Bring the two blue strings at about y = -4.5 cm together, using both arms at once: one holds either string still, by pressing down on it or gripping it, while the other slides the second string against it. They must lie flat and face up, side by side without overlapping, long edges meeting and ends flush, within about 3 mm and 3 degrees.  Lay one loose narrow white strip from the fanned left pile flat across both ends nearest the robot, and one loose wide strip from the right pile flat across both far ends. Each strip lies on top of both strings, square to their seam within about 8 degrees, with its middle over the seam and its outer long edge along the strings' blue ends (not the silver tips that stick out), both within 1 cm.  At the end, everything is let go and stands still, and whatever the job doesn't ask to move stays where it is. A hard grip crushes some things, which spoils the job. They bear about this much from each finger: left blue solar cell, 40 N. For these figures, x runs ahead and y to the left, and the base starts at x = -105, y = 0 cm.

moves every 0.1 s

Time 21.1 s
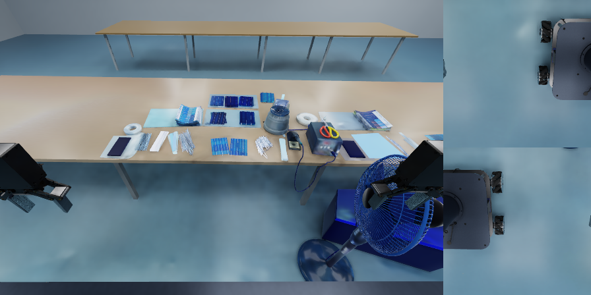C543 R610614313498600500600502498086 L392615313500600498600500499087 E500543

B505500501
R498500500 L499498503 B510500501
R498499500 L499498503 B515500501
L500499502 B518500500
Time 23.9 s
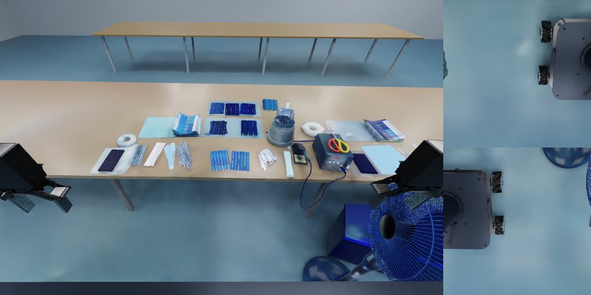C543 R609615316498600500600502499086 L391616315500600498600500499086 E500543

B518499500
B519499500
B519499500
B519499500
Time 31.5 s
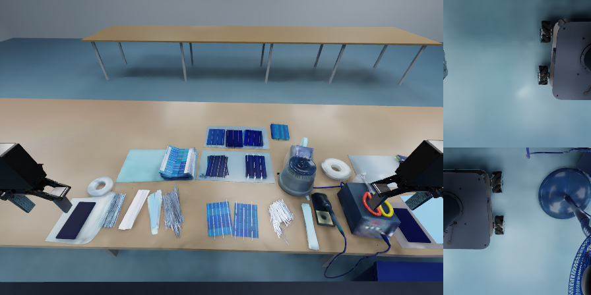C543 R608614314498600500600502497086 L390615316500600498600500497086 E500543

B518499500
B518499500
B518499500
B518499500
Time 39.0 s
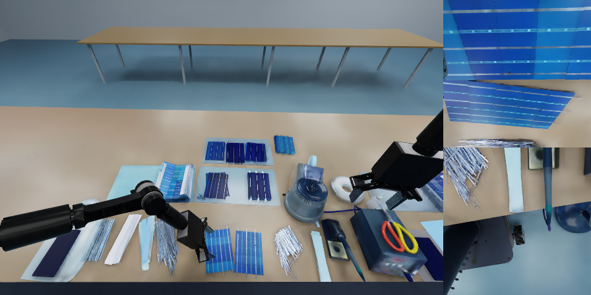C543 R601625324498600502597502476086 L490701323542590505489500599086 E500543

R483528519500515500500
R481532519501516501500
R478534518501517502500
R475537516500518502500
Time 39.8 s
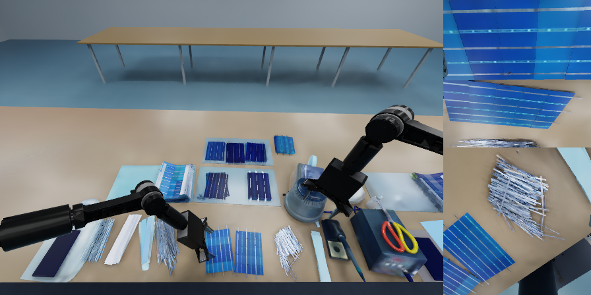C543 R578657338493600505568508427086 L490701323542590505489500599086 E500543

R462545502499519505500
R459544499498518506500
R458542496498518506500
R457541492497518506500
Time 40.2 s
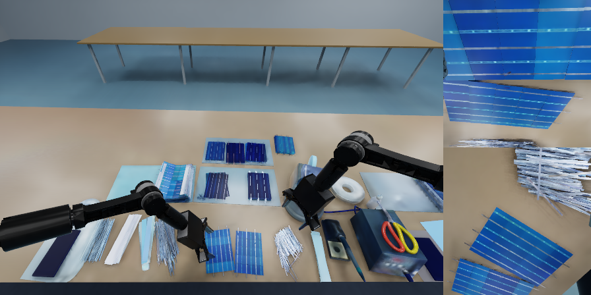C543 R561675338486599505542511410086 L490701323542590505489500599086 E500543

R456539490497516507500
R456536487496516507500
R458533485496515507500
R460529484496514507500
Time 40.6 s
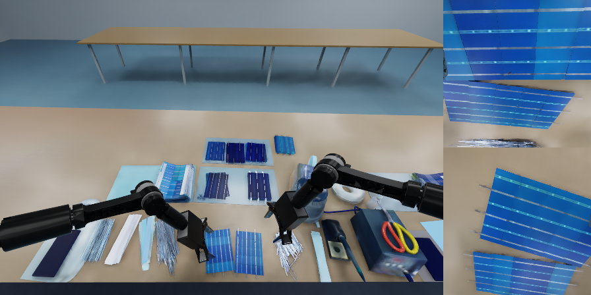C543 R543690333477597505518509402086 L490701323542590505489500599086 E500543

R462526483496513506500
R465522483496512506500
R468518484496510506500
R474515486496508505500
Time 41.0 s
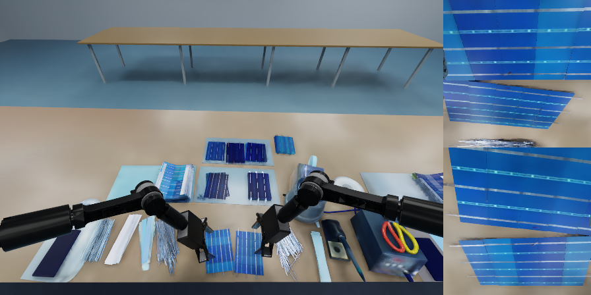C543 R529699326470595503499503400086 L490701323542590505489500599086 E500543

R479511488497507503500
R485507491498505502500
R491504495499502502500
R497502499
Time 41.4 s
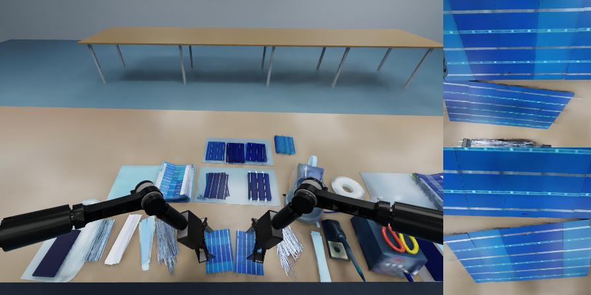C543 R524702323467594503493501400086 L490701323542590505489500599086 E500543

hold
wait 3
R499504500500500500491 L502503500500500500490
R497507500500500500491 L503507501500500500490
R497507499500501500493 L504508500500499500492
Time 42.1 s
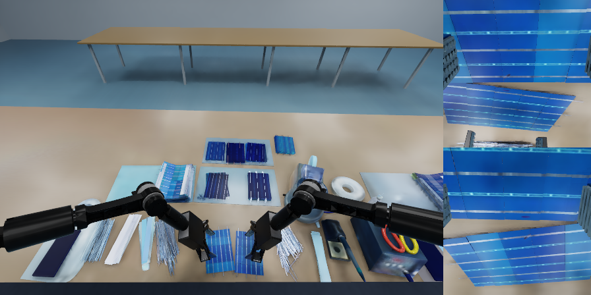C543 R523704323467594503492501400075 L491703323543590505488500599074 E500543

R498506499 L503507500
R499505500 L502505500
R498505500 L502504500
R498505500 L503505500
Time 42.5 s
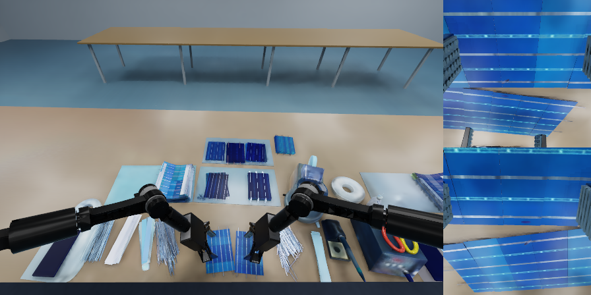C543 R522706323467594503492501400074 L492705323542590505488500599073 E500543

R498504500 L502505501
R499504500 L502504500
R499504500 L502503500
R499503500 L502503500
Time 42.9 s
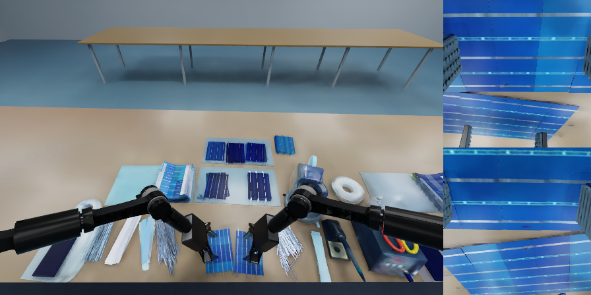C543 R522708323467594503492501400074 L493707323542590505488500599073 E500543

R499503499 L501503500
R499503500 L501503500
R499502500 L501503500
R499501500
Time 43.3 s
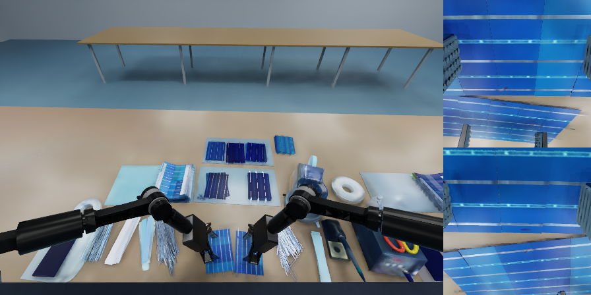C543 R522709323467594503492501400074 L493708323542590505488500599073 E500543

R500501500 L500501500
R501501500 L499501500
R502501500 L498501500
R502501499 L498501500
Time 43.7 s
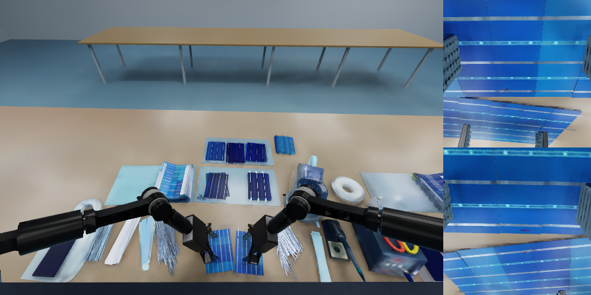C543 R522710323467594503492501400074 L493709323543590505488500599073 E500543

R502501499 L498501499
R503501500 L498501499
R503501500 L498501500
R502502500 L498501500
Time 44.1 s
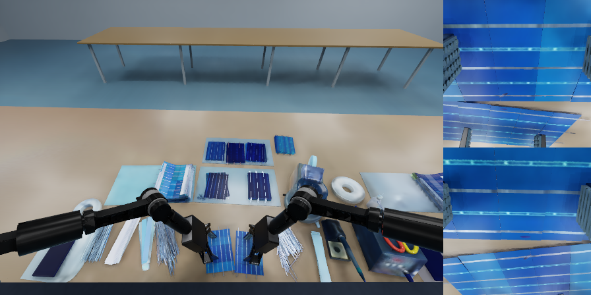C543 R523710323467594503492501400074 L492709323542590505488500599073 E500543

R502502500 L498501500
L498501500
hold
hold
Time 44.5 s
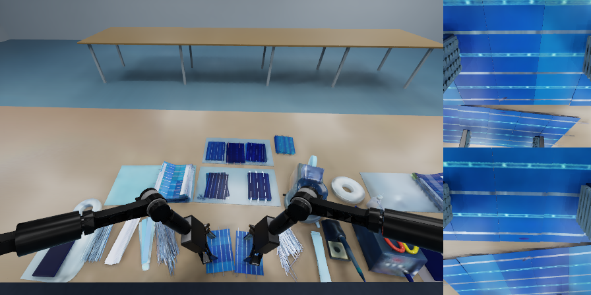C543 R523710322467594503492501400074 L491710323542590506488500599073 E500543

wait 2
R502500500 L498500500
R503501500 L497501500
R503502500 L497502499
R503501500 L497502500
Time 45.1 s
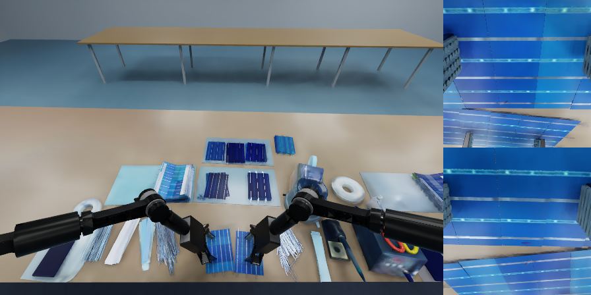C543 R524711323466594504492501400075 L491710323543590505488500599073 E500543

R503501499 L497501500
R502501499 L497501500
R502501500 L498501500
R502501500 L498501500
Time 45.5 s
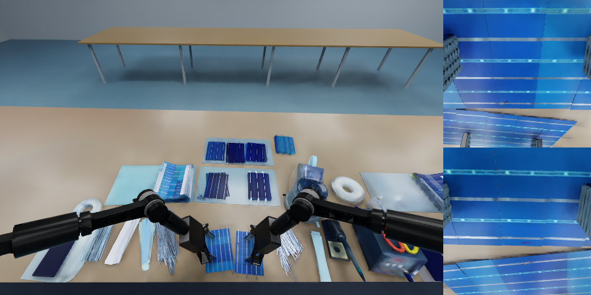C543 R524711323466594504492501400075 L490711323543590506488499599073 E500543

L499500501500502500500
L499500501500505500500
L499500502500507500500
L499500501500504500500
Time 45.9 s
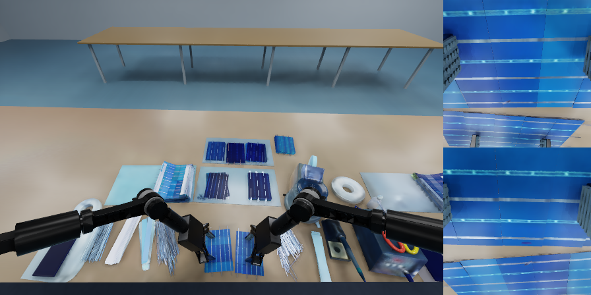C543 R524711323466594504492501400075 L490711323544590503495499600074 E500543

L500500501500503500500
L500500502500506500500
L500500502500507501500
L500500501500504501500
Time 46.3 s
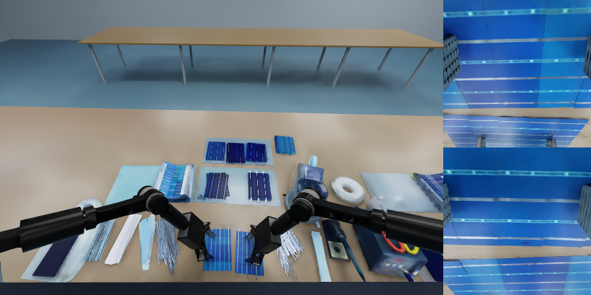C543 R524711323466594504492501400075 L490711324543590500503499600074 E500543

L500499501500504500500
L499499502500506500500
L499500503500506500500
L500500502500504500500
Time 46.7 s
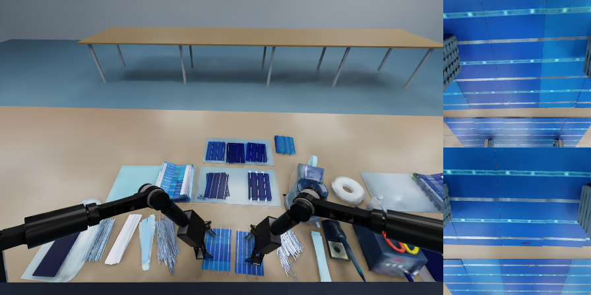C543 R524711323466594504492501400075 L489711325543590496510499599074 E500543

hold
hold
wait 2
L502500499
L504500498
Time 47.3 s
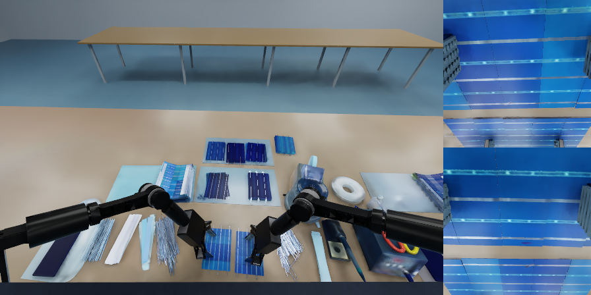C543 R524711323466594504492501400075 L490711325543590496511499599074 E500543

L504500499
L504500499
L504500499500501500500
L503500499
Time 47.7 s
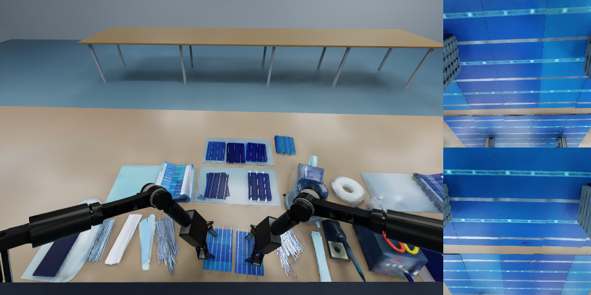C543 R524711323466594504492501400075 L491711325543590496512499599074 E500543

L503499498
L503500498
L503500499
L503500499
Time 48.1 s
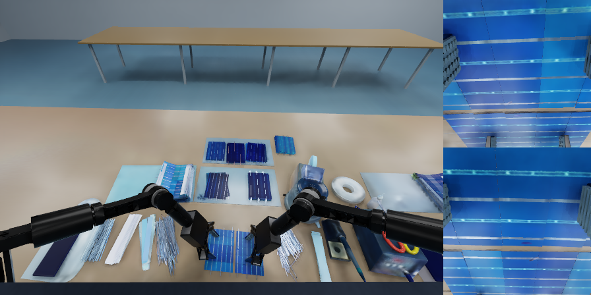C543 R524711323466594504492501400075 L492711324543590496512499599074 E500543

L502500499500501500500
L502500499
L502500499
L502499499
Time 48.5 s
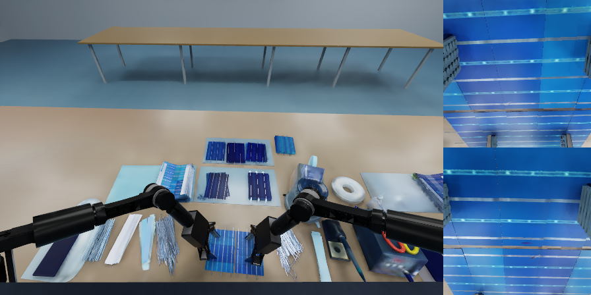C543 R524711323466594504492501400075 L493711324543590496513499599074 E500543

L502500499
L503500500
L503499500
L502500499
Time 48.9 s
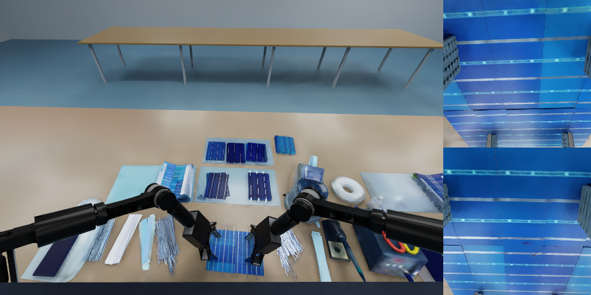C543 R524711323466594504492501400075 L494711324543590495513499599074 E500543

L502500500
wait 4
L500500500
L499500501
L499500502
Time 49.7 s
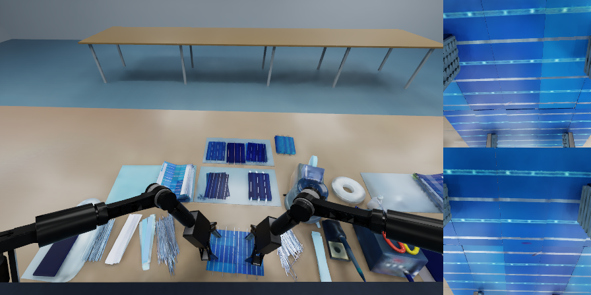C543 R524711323466594504492501400075 L494711324543590495513499599074 E500543

L499500501
L501500500
hold
L502500500
hold
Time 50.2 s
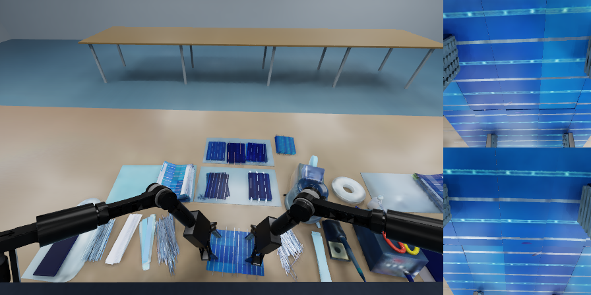C543 R524711323466594503492501400076 L494711324542590495513499599075 E500543

hold
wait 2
R499498502 L502498500
R497496503 L504496500
R498492502 L503491500
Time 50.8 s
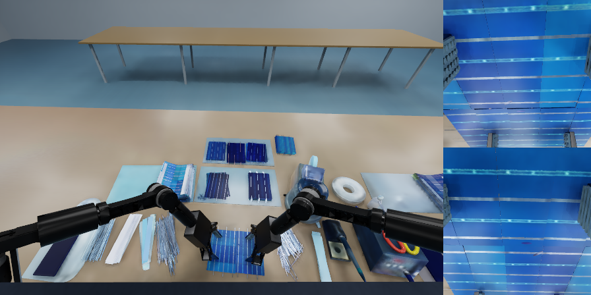C543 R524711323467594503492501400076 L495710323542590495513500599075 E500543

R499488501 L501487500
R503487500500499499500 L496488500500498500500
R508488498500498499500 L492489501500496500500
R508489497500497500500 L490490501500496500500
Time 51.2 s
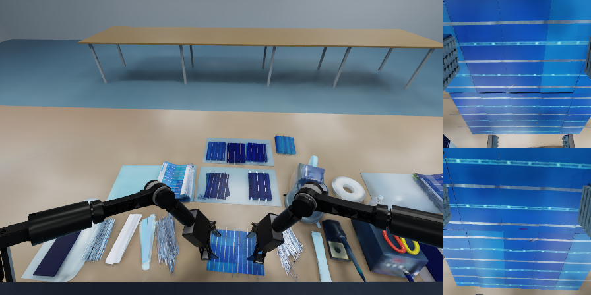C543 R526706322467594502495501400076 L494706323543590496510500600075 E500543

R508490498500497499500 L491490501500496501500
R510491497500495499500 L490492501500494501500
R511492496500493499500 L488494501501492501500
R512493496499494498500 L486495502501491501500
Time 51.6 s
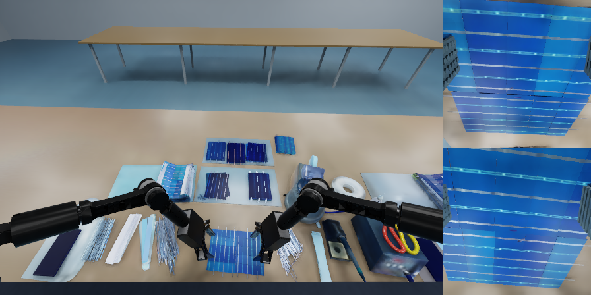C543 R530702321469595499503500400076 L489703322541591500500500600075 E500543

R511494496500493498500 L487495501500491501500
R511495496500492498500 L486497501500490502500
R512497495500492498500 L486498501501490502500
R512498495500492498500 L486498502501490501500
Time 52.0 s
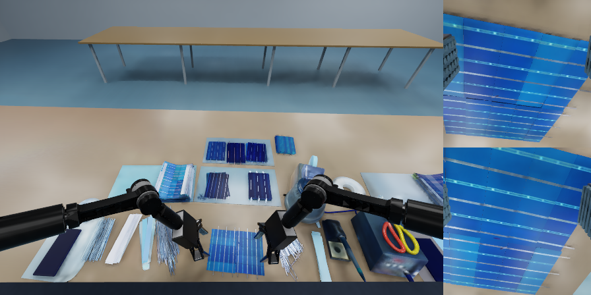C543 R535700319472596496516500401076 L483701323538592507484499599075 E500543

R513498495500492498500 L486499501500490501500
R513499495501491498500 L486500501500489502500
R513500495501491498500 L487500501500489502500
R513499496500491498475 L486500501500488502485
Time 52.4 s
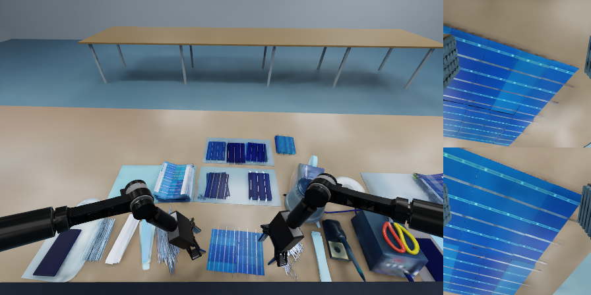C543 R540700316476597493530500405072 L478700325534593514467498594073 E500543

R513500496500490498475 L486500501500487502485
R512500495501490498483 L487500501500489501489
R512500495501490498500 L486500500500489501500
R513500496501490497505 L486500500500488502500
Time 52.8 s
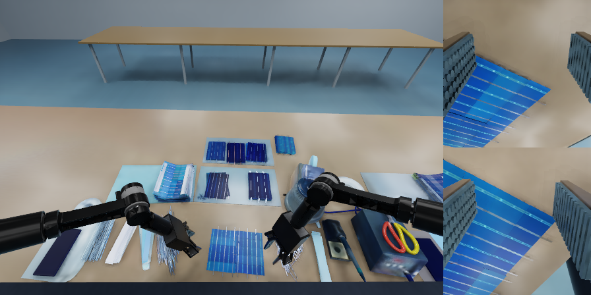C543 R546700314480597490544500410049 L472700325529594520450498586058 E500543

R513500495501490497500 L486500501499488502500
R513499495501490498500 L486500501499487502500
R513499495501490498500 L486500501500487502500
R513500496501489498500 L487499501500487502500
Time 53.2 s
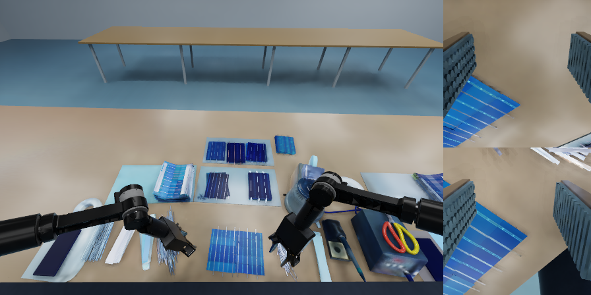C543 R551700312485598489559500419049 L466700325522595524433497575058 E500543

R512500496502489498500 L487500500499487502500
R513500495502490498500 L487500500499488502500
R513500495501490498500 L487500500499487501500
R513500495501490498500 L486500500499487501500
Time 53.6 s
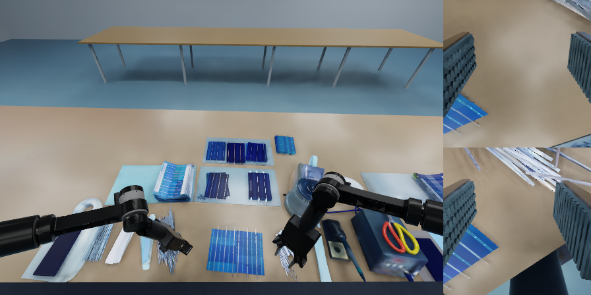C543 R557699311489599489571500430049 L460701325515595526420496560058 E500543

R513500495502489498500 L486499500499487502500
R513500495502489498500 L487499501499487502500
R513500495502490499500 L487500501499488501500
R513500495502490499500 L487500500498488501500
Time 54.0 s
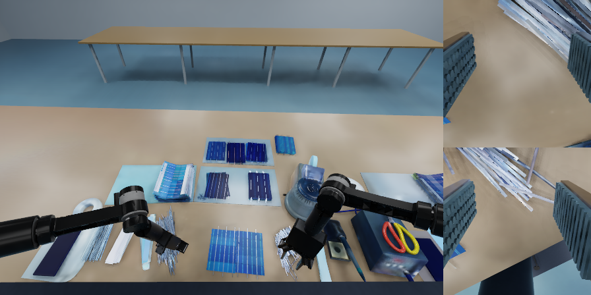C543 R562699309493599491582500443049 L453701325507596525410496543058 E500543

R513500495502491498500 L487500500498488501500
R512500496502491498500 L487500500499488501500
R513500496502490499500 L487500500499488501500
R513500495502490499500 L487500500498488501500
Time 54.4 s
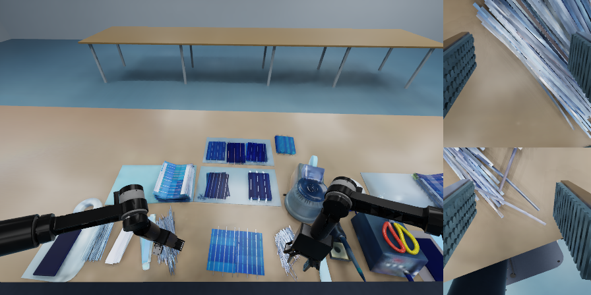C543 R568699307497600493590500456049 L448701324501597524403495526058 E500543

R513500495502491499500 L487499501498489501500
R513500495501491499500 L486499501499489501500
R514500495501491499500 L486500500499489500500
R513500495502492499500 L487500500498489500500
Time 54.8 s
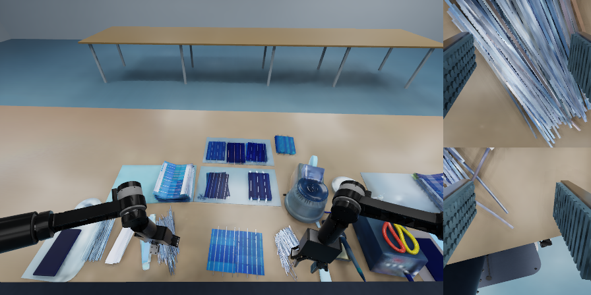C543 R573699305499600495595500469049 L442701324497598521401495509058 E500543

R513500495502492499500 L486500501498489501500
R513500495502492500500 L487500501499490501500
R514500495502493500500 L487500500499491500500
R514501495501494499500 L487500500499492500500
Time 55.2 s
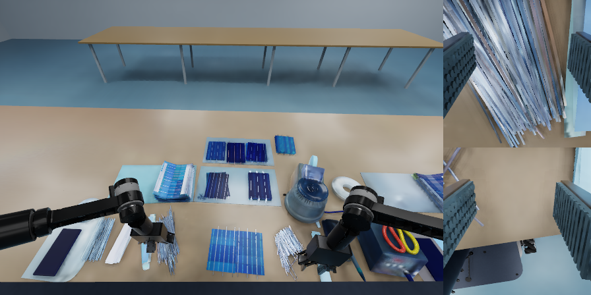C543 R579699302500600498598500481049 L436701325493598518400494495058 E500543

R512500496501494499500 L488500500499493500500
R510500496501495500500 L489500500499493500500
R508500497501496500500 L491500500499494500500
R508500497 L492499500499497500500
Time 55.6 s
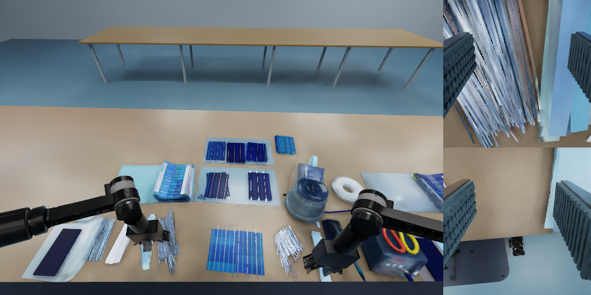C543 R583699301500600499599500488049 L432701325491598516401494486058 E500543

R508500497 L492499500
R507500497500499500500 L493500500500499500500
R506500497 L493500501
R506500498 L494500501500499500500
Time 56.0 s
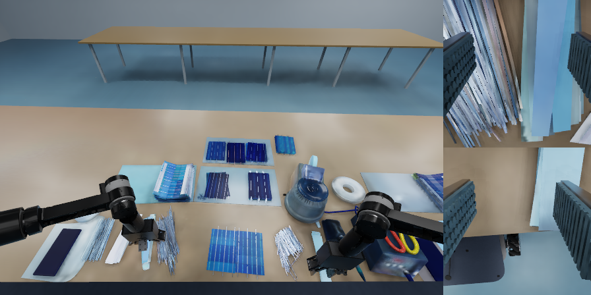C543 R586699300500600500599500490049 L427702325490598516402493484058 E500543

R506500498 L495500500
R505500498501499500500 L496500500500499500500
R504500498 L496500500
R504500498 L496500500
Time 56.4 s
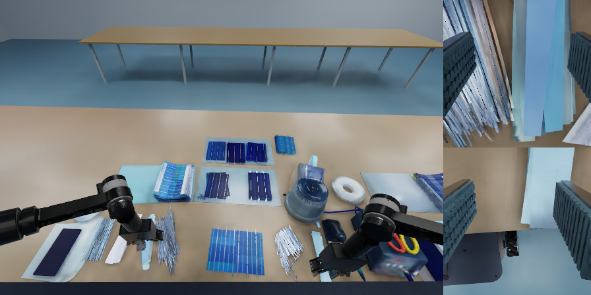C543 R588699299500600500600500490049 L425702325490598515402492483058 E500543

R503500499 L496500500
R503500499 L497500500
R503500499 L498500500
R503500499 L498500500
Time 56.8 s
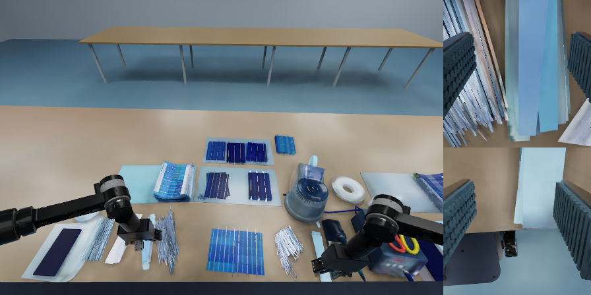C543 R589699299500600501600500490049 L424702325490598515402492483058 E500543

R502500499 L498500500
R502500499 L498500500
R502500499 L498499500
R502500499 L498499500
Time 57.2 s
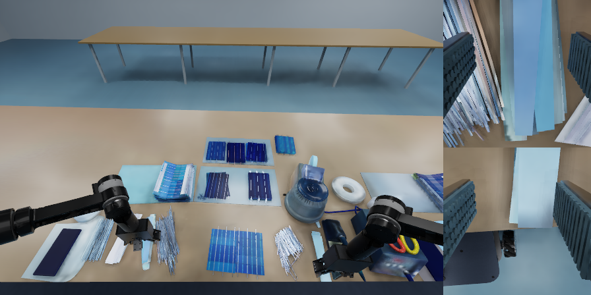C543 R590699299500600501600500491049 L423702325490598515402492483058 E500543

R502500499 L499500500
R502500499 L498500500
R502500499 L498500500
R502500499 L498500500
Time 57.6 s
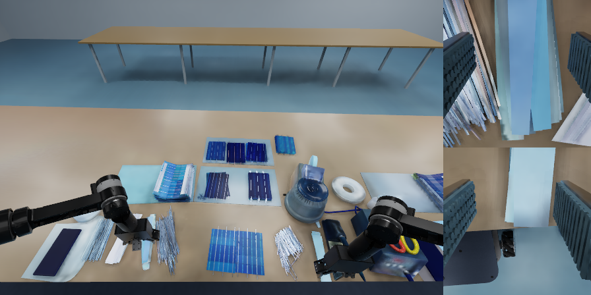C543 R591699298500600501600500491049 L422702325490598515402492483058 E500543

R502499499 L498500500
R502499499
hold
hold
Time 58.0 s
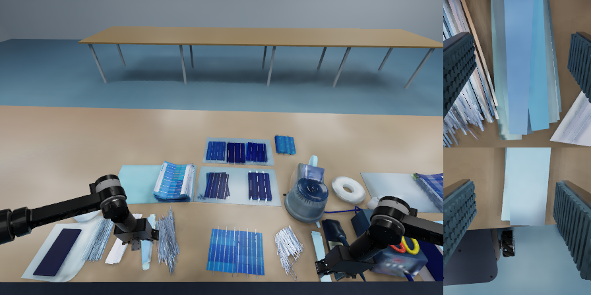C543 R592699298500600501600500491049 L422702325490598515402492483058 E500543

hold
hold
R501504499500500500494 L500502500497499499475
R503507497500500500494 L500505501495499499475
R503507496500500500495 L501505502495500499482
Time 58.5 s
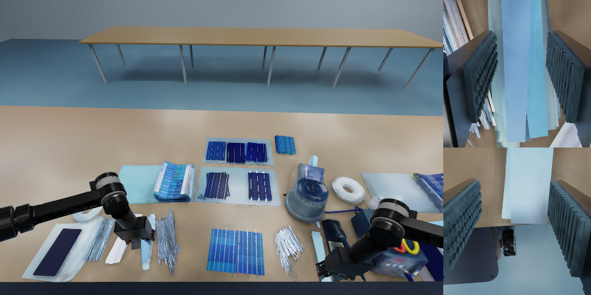C543 R591701297500600501600500491042 L421703325491599511402493483029 E500543

R502506497 L501505501495500499500
R502504498 L501504501497500500505
R502504498 L501503501497500500500
R502504498 L501503501497500499500
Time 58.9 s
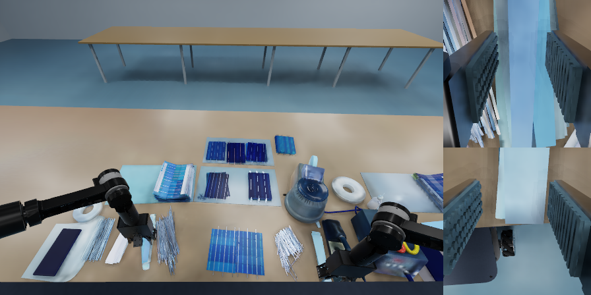C543 R592703296500600501600500490042 L422705326492600506402493483030 E500543

R502504498 L500503501497500499500
R501504498 L500503501497500500500
R501504498 L500503500497500500500
R501503498 L501502500
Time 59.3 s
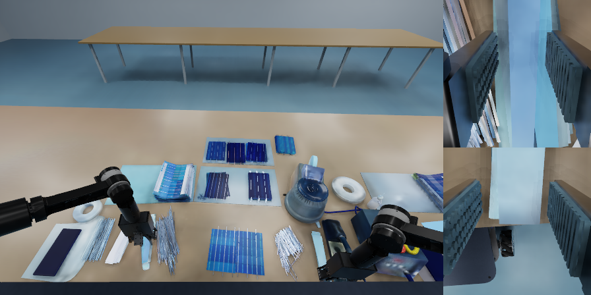C543 R593705295500600501600500491042 L422706326493600501402493484030 E500543

R501503499 L501502501498500499500
R501503499 L500502501
R501502499 L500501500498499500500
R501502500 L500502500
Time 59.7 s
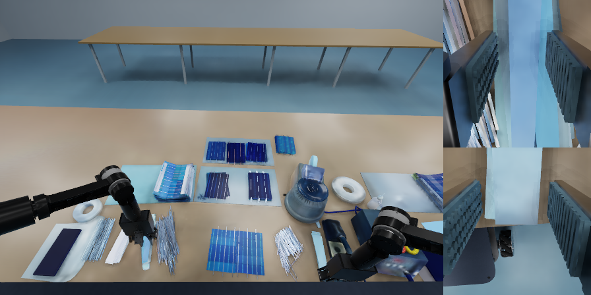C543 R594706295500600500600500490042 L422707326493600499402493483030 E500543

R500502500 L501502500
R500502500 L500502500
R500502500 L500502500
R500502500 L500502500
